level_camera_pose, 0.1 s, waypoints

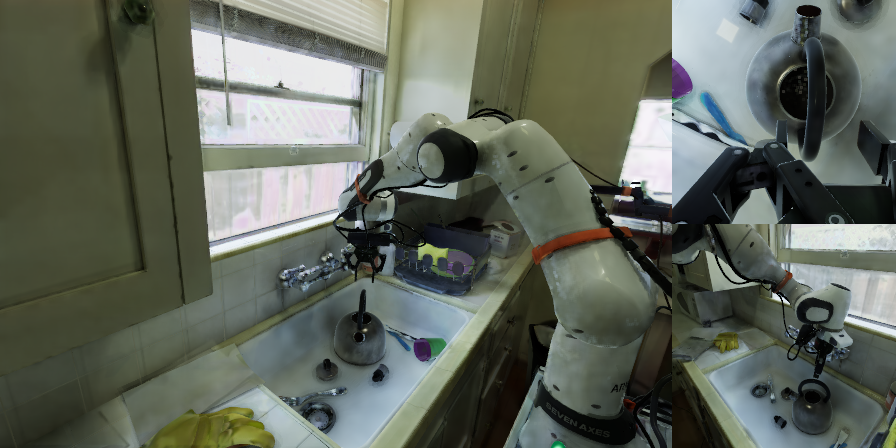R 114 502 1033, -2 99 -13, -99 0 16, 56. Camera 609, 1 28 96, 100 -3 0
R529625508498599487401500516056

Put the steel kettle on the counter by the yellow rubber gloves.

R528637507499599487401501516056
